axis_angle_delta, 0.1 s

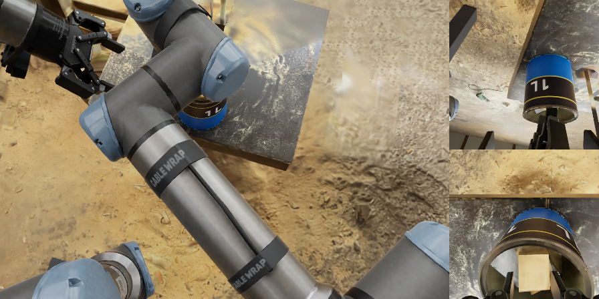R 495 143 783, 8 -18 -98, 0 98 -18, 41. L 441 274 858, 8 -74 -66, 94 27 -19, 88. Camera 167 28 1586, 25 4 -97, 28 -96 4

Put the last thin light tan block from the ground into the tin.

right position: -0.1 0.0 0.2; gripper: 4.9
left position: 0.0 0.0 0.0; rotation: 0.10 0.96 -0.26 0.1
